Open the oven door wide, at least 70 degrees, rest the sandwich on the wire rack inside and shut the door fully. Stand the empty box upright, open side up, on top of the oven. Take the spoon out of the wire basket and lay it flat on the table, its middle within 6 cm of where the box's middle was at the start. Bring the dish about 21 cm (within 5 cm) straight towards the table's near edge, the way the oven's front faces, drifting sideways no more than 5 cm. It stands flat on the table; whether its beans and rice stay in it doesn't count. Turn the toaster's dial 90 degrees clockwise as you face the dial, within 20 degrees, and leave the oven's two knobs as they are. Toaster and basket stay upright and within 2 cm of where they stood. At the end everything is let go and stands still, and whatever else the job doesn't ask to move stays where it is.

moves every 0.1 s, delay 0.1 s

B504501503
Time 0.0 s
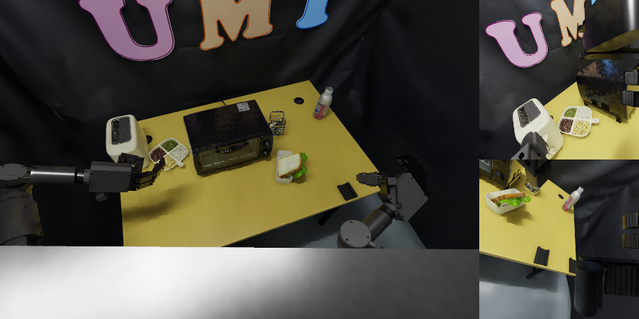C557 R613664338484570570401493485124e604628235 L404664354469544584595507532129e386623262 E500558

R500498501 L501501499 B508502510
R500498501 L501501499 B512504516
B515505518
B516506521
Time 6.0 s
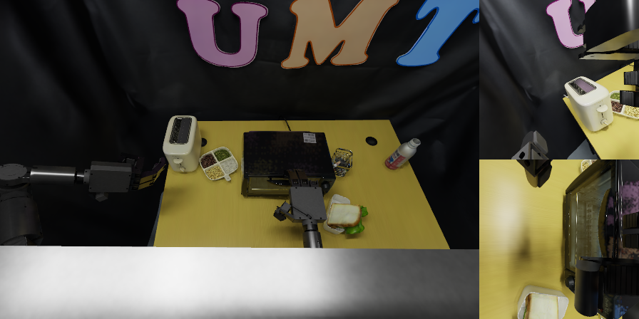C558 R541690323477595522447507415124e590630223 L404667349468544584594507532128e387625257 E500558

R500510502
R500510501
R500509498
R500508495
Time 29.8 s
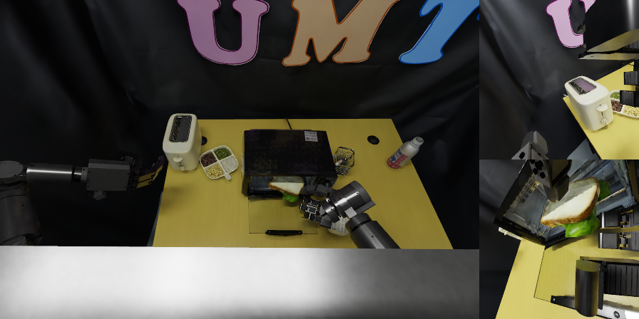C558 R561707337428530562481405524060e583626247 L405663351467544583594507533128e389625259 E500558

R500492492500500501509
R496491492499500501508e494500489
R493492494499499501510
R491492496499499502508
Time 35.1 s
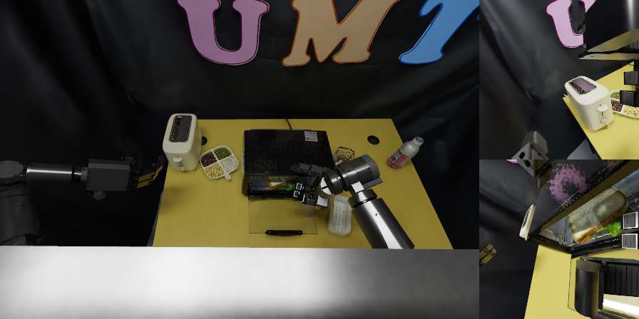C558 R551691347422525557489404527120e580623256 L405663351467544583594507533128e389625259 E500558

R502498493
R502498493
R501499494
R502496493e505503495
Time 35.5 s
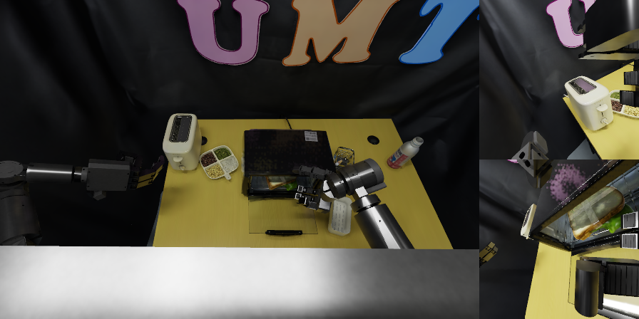C558 R552690344422525557489404527120e581625253 L405663351467544583594507533128e389625259 E500558

R503493491e506504493
R504493490
R504493490
R502496494
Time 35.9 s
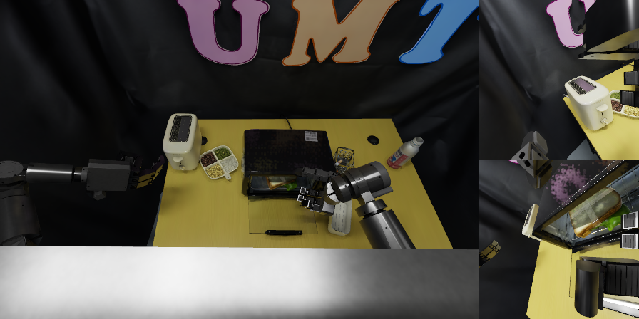C558 R553687340422525557489404527120e582626250 L405663351467544583594507533128e389625259 E500558

hold
hold
hold
R501504498498499498500e500500503
R503513493495496493500e501499509
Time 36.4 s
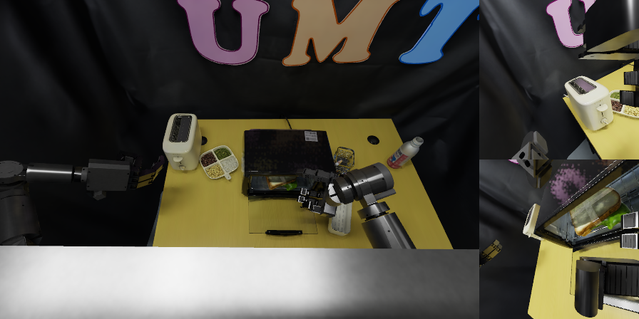C558 R554686339422526557489405527120e583626249 L405663351467544583594507533128e389625259 E500558

R508521488491492486500e502498517
R518526485487489479500e503495525
R531524484485487474500e503493530
R545516486485488469500e504491531
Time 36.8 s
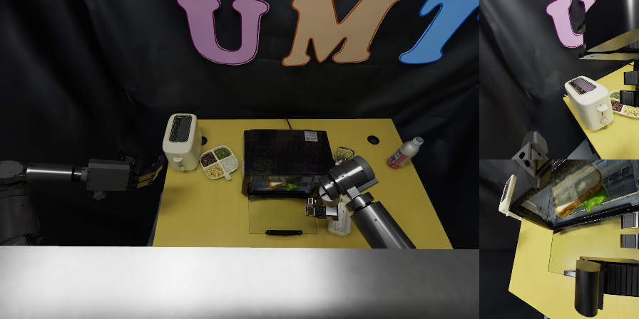C558 R559696333425553539461416539121e584624257 L405663351467544583594507533128e389625259 E500558

R557506490487490466500e504489532
R563494495488491466500e504488530
R563483499490494468500e504488528
R556476503493496471500e503488524
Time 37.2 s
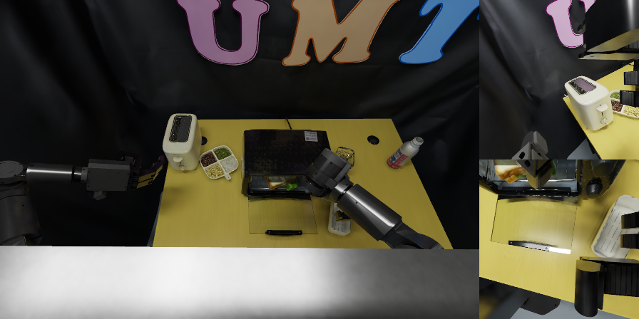C558 R584697328457589515422455543121e585620270 L405663351467544583594507533128e389625259 E500558

R544477504495498478500e502490518
R525485503497499487500e502494510
R509494501499499495500e501498504
hold
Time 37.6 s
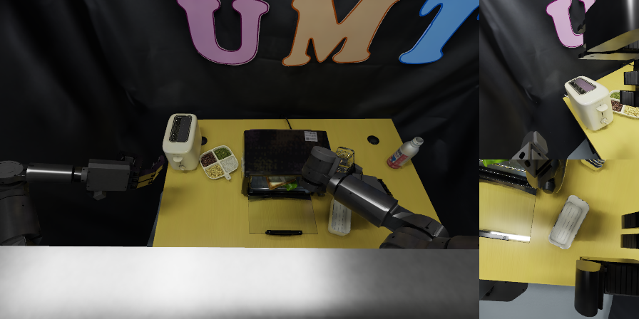C558 R600689330483598507411482542121e586616277 L405663351467544583594507533128e389625259 E500558

hold
hold
hold
R501507500
R501512499500499500500
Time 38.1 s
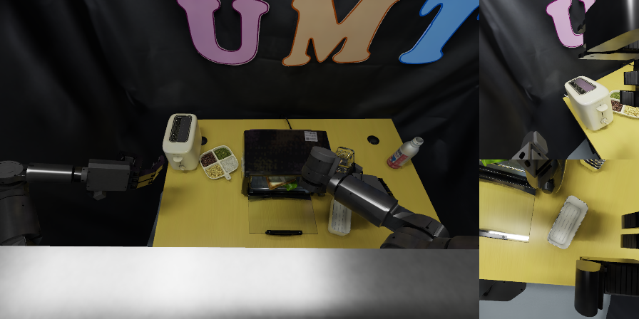C558 R600690329484598507411482542121e586616277 L405663351467544583594507533128e389625259 E500558

R501513499
R501514499500498500500
R501514499500498500496
R502514499500498500500
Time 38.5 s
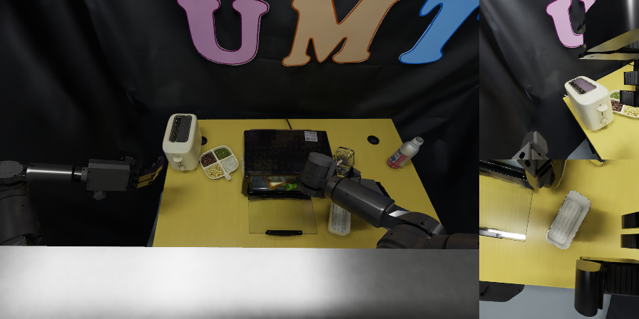C558 R601695329484598506410483540121e584614278 L405663351467544583594507533128e389625259 E500558

R501513499
R501513499500498500500
R501513499
R501513499500498500500
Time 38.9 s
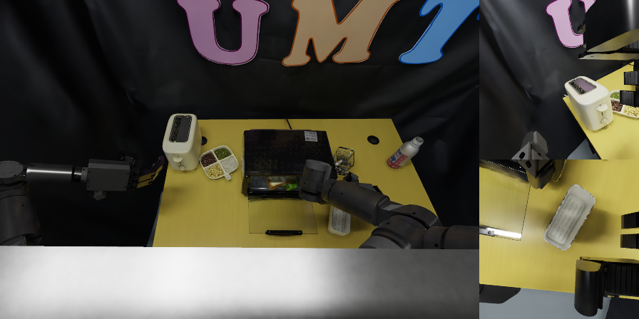C558 R602701328484598506409483538119e581612281 L405663351467544583594507533128e389625259 E500558

R501515499e496505502
R501514500500498500500
R501515500500498500494
R502514499500499500494 L500498500
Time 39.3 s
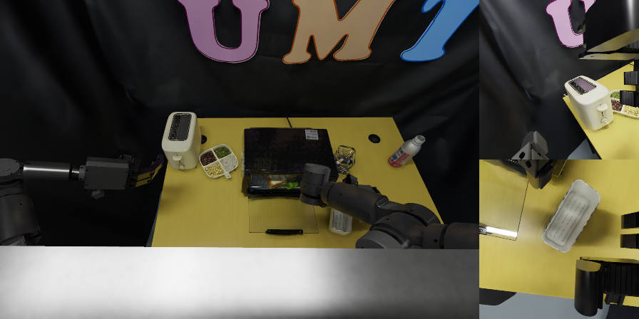C558 R603704325483598506408482536115e580611279 L406661350468544584594507533128e389625259 E500558

R502515499500498500500
R501514499 L500497499
R501515498500499500500 L500498500
R502515499500498500500 L500498500
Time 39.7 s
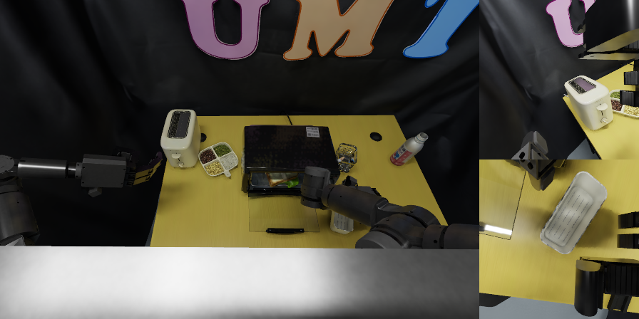C558 R600705325483598506408482535111e577611279 L403657352468544584594507532128e385625261 E500558

R502514499 L500496499
R501515499500499500500 L500497500
R501515499500498500494 L500497500
R501514500501499500494 L500497500
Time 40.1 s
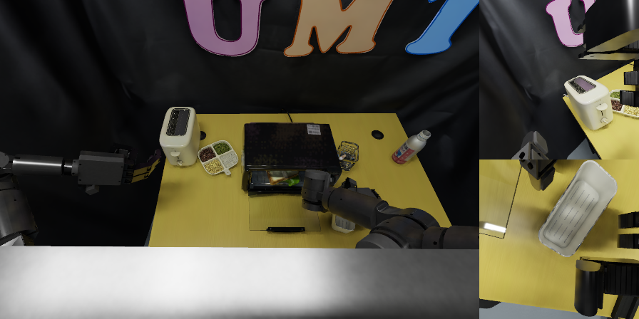C557 R603706329482598505407482531109e580611282 L405652353467544583594507533128e389623263 E500558

R501514500 L500496500
R501514500 L500496499
R500514500 L500497499
R500514500 L500497500
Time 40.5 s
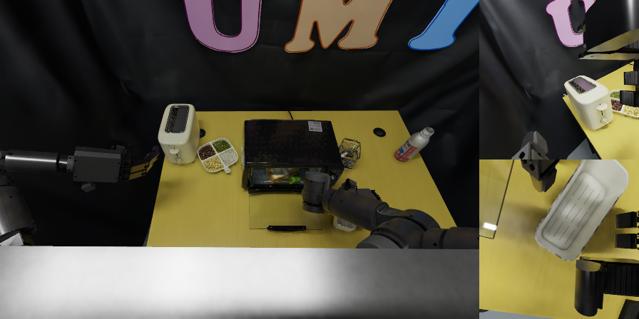C558 R604708326483598505407482531105e581613279 L406649351467544583594507533128e390625262 E500558

R500514500500500500496 L501496500
R500513501 L500495500
R500508500 L500495500
R500504500500500500460 L500495499
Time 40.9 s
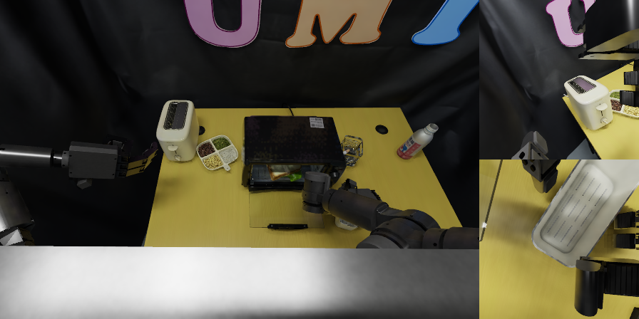C558 R604708326483598505407482531101e581612279 L406644352468544584594507533128e389623265 E500558

R500501500500500500460 L500495499
R500501500500500500460 L500496500
R500501500499500500460 L500497500
R500501500499500500460
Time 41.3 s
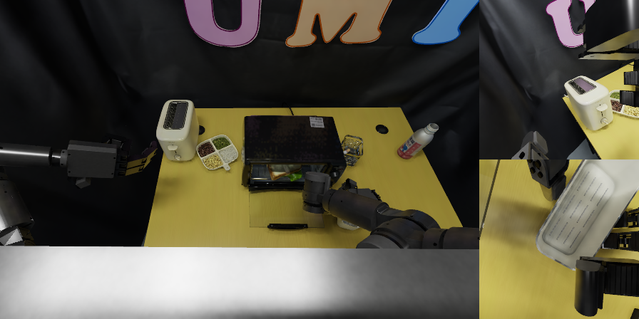C558 R604707326483598506407482531068e581612278 L406642352468544584594507533128e389623265 E500558

R500495500
R500489500
R500486500
R500486500
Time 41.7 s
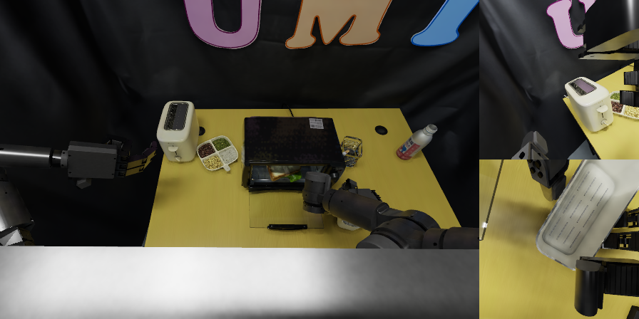C557 R604706326483598505407482531068e580611279 L405642352468544584594507533128e388622265 E500558

R500485500
R500485500 L500503500
R500486500 L500503500
R500486500 L500504500
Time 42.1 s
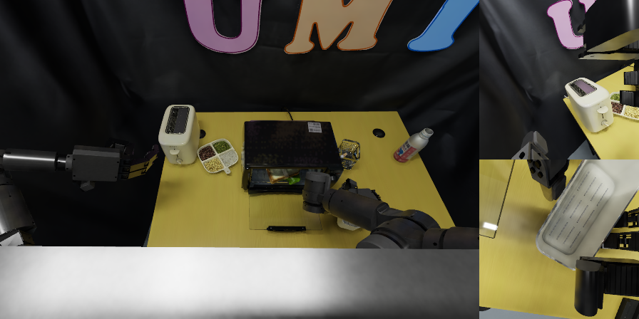C558 R606705327483598505407482531068e582611279 L407646352467544584594507533128e391622263 E500558

R500491500 L500505500
R500497500e514516489 L500505499e500503499
Re514519489 L500506500e500505499
R501503497 L500507501
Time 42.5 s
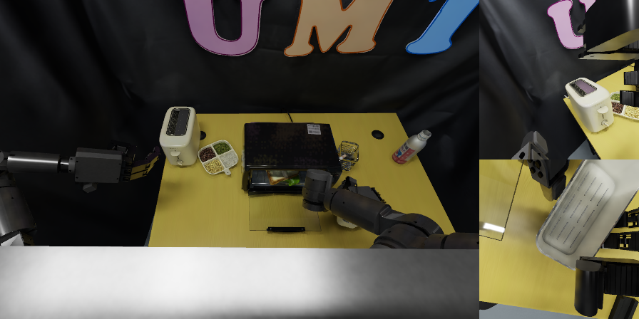C557 R603705330482598505406482530068e583613279 L405649353467544584594507534128e389623264 E500558

L500504500
hold
hold
hold
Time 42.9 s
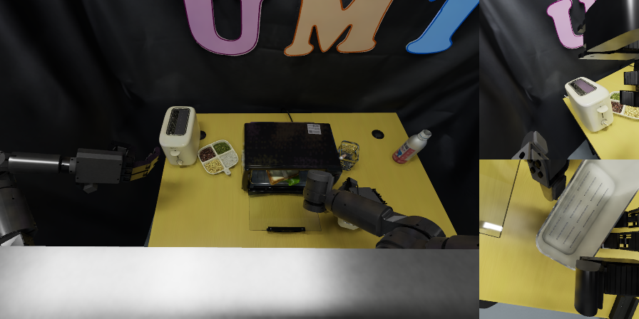C557 R603705329483598505406482531068e584614278 L405649354467544584594507533128e389623264 E500558

hold
hold
hold
R501499501501500499490e501502499
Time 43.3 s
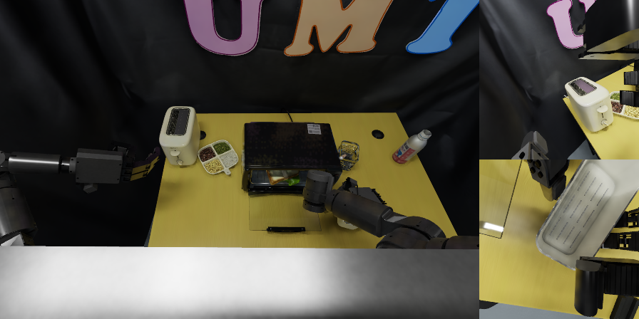C557 R603705329482598505407482530068e584614278 L405649354467544584594506533128e389623264 E500558

R507495506e505503499
R514489513500499498490e512504499
R521483517500499496490e515503501
R525477521501499495490e518503501
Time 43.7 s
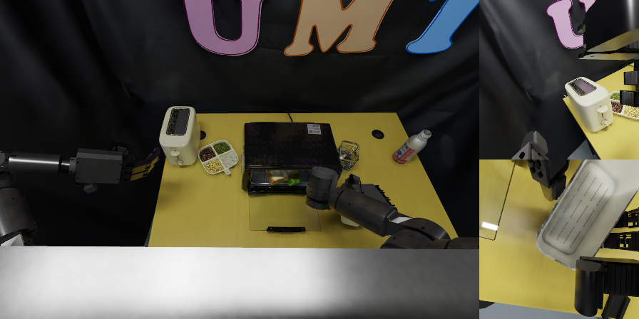C557 R607701332485599505406484530068e587615278 L405649354467544584594506533128e389623264 E500558

R529471523501499495490e523504500
R532465524501498495490e527504500
R533460522501498494490e529503500
R532457519500498494490e529501500
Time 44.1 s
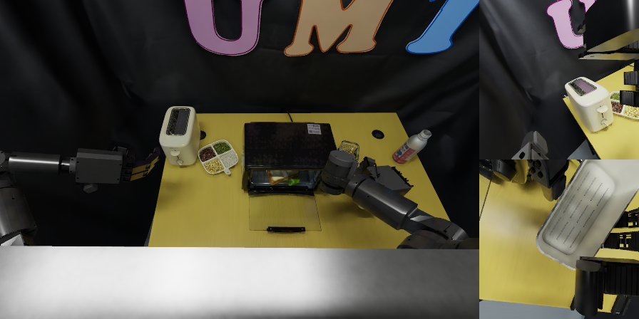C557 R620687343493600505404491527068e597616278 L405649354467544584594506533128e389623264 E500558

R531453516500497494490e531500500
R529451513500496494490e532499499
R526451508499496494490e531497499
R522451504499496494490e530495499
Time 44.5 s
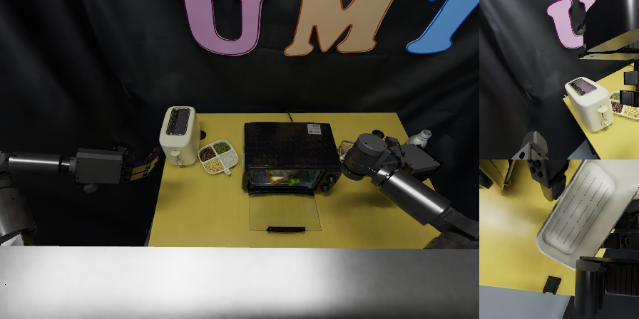C557 R633666349502600503402501522068e611616278 L405649354467544584594507533128e389623264 E500558

R519453500498495495490e529494498
R516457497498495495490e528494498
R513461494498495496490e525493498
R511465493497495496490e523493498
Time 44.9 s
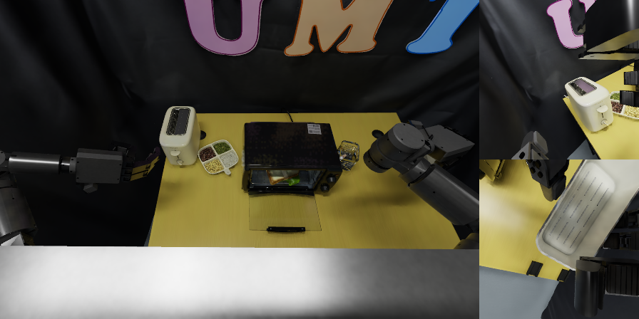C557 R640646349509600500401509514068e623613277 L405649354467544584594507533128e389623264 E500558

R509471493497496497490e519493498
R506477493498497498490e515494498
R504484494499497498490e511496498
R503492497e507498499
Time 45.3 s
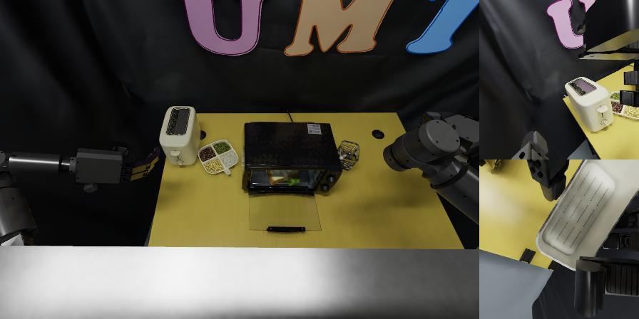C557 R644634346514599497401514508068e630611276 L405649354467544584594507533128e389623264 E500558

R501497499e502499500
hold
hold
hold
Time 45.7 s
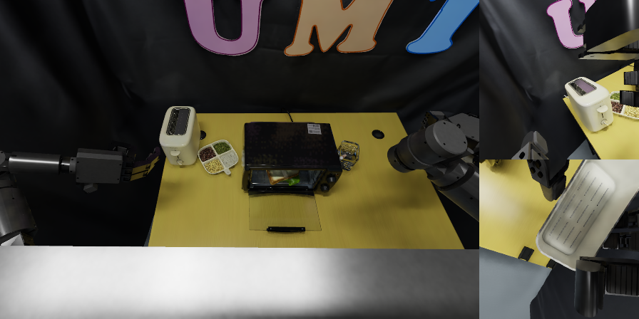C557 R644633345515599497401515507068e631610276 L405649354467544584594507533128e389623264 E500558

hold
R494505505499498501490e496502502
R476515520498493502490e486504506
R452526537498486505490e473506511
R428534548498480508490e462506515
R407539551497476510490e454504517
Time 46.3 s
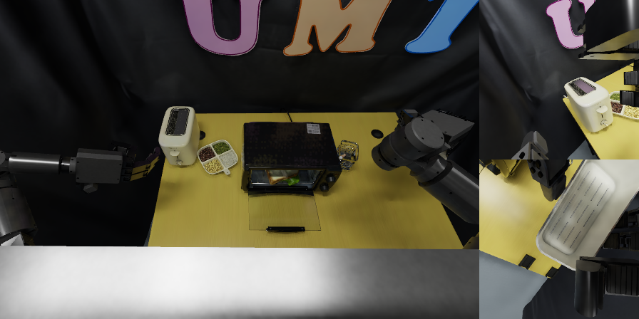C557 R630641356510599496401510491068e623611279 L405649354467544584594507533128e389623264 E500558

R391538547497474513490e450500518
R385532538497475514490e451496516
R393523526497478513490e455493514
R413515515498483511490e466493509
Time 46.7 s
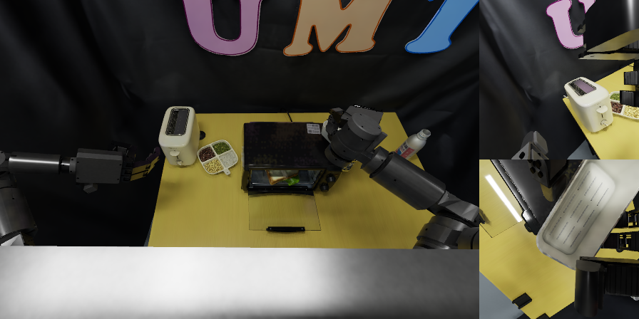C557 R584656374493599492411490456068e604611286 L405649353467544584594507533128e389623264 E500558

R447508506499490507490e480496505
R480502502500496503490e493499502
R497501501
hold
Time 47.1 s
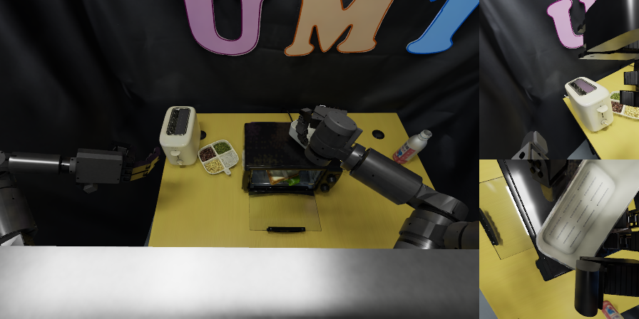C557 R564658377485598490419482444068e595609288 L405649354467544584594507533128e389623264 E500558

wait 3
R500506499
R500511499
R500512500
R500511500500500499490
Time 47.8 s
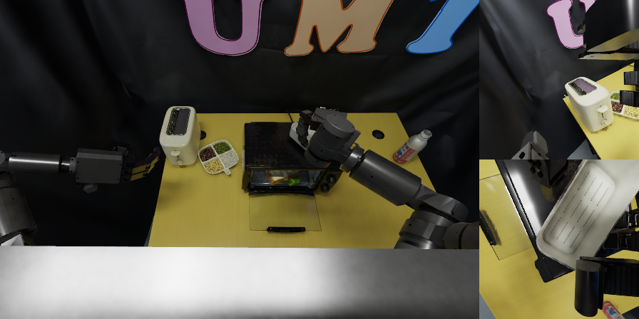C557 R564661377485598490419482445068e595610288 L405649354467544584594507533128e389623264 E500558

R500509500
R500507500
R500504500499500500540
R500502500500500500540
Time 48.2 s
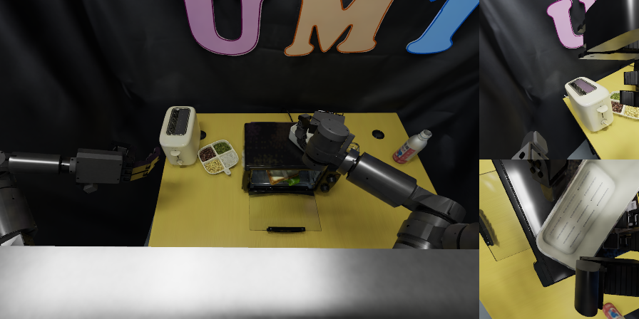C557 R564665377485598490418482445068e594610288 L405649354467544584594507533128e389623264 E500558

R500501500500500500534
hold
hold
hold
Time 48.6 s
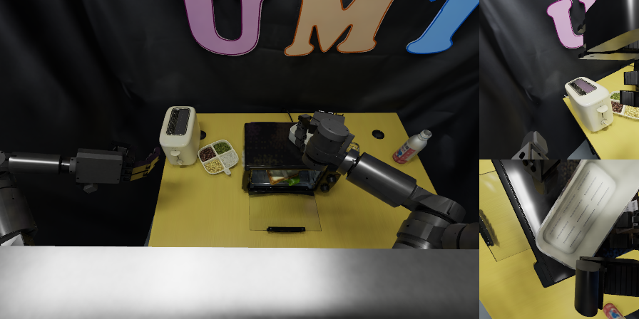C557 R564665377485598490418482445096e594610288 L405649354467544584594507533128e389623264 E500558

hold
R500495500500500500506
R500489500500500500506
R500487500500500500508
R500488500500500500507
R500488500500500500508
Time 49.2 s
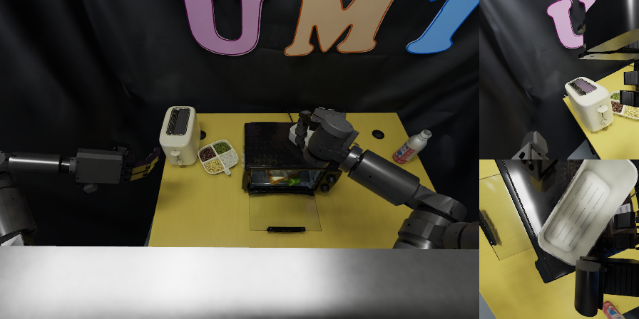C557 R564661377485598489419482445104e595609288 L405649354467544584594507533128e389623264 E500558

R500488500500500500506
R500488500500500500508
R500488500500500500507
R500488500500500500508
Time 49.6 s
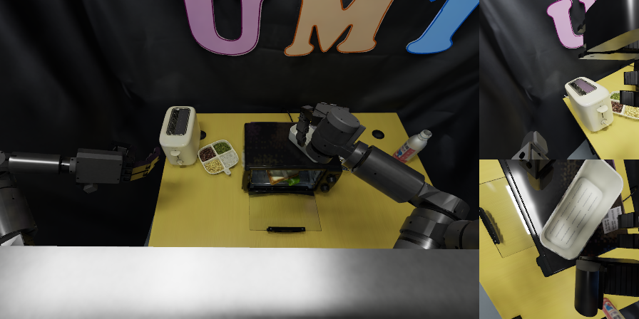C557 R564655377485598489419482445114e596609289 L405649354467544584594507533128e389623264 E500558

R500488500500500500506
R500493501
hold
hold
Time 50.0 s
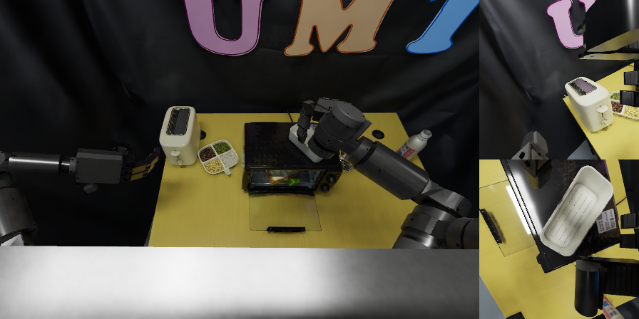C557 R564651377485598490419482445120e596608290 L405649354467544584594507533128e389623264 E500558

hold
R504501496499503502500e501503497
R515503487497509506500e503508491
R530506474494517511500e505514484
R543510461490525515500e506518477
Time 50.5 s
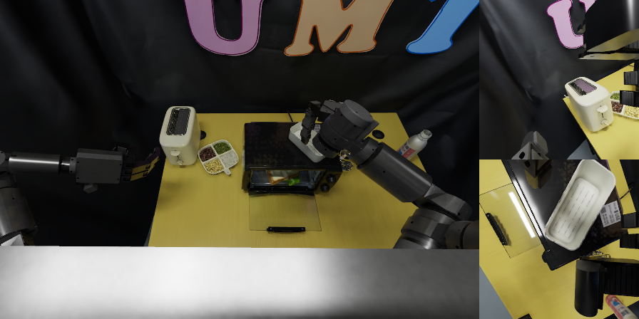C557 R569651373478597488415475454120e597610287 L405649354467544584594507533128e389623264 E500558

R550512450488529517500e506520473
R550512442488530518500e507520469
R547512438489529516500e507518469
R539510441490526513500e505515471
